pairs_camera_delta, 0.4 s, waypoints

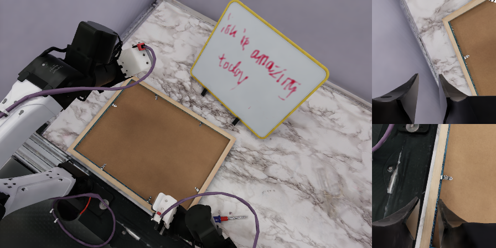R -78 257 670, -84 -16 52, 42 -80 44, 29. L -209 -144 641, 12 -35 93, 39 88 28, 29. Camera 771, 1 -32 -95

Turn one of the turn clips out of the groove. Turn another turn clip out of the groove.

R: position x=-10 y=-52 z=-3 rotation rx=-36.5 ry=+16.4 rz=+25.3 grip=-1 | L: position x=-19 y=+35 z=+77 rotation rx=-19.9 ry=-9.8 rz=+30.4 grip=-5
